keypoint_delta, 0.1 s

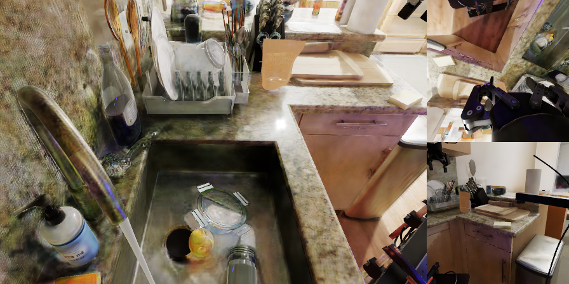R 444 142 568, -23 96 15, -90 -15 -42, 89. Camera 489, 1 67 74, 100 -2 0

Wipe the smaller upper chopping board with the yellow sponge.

R542544523537489503518506556
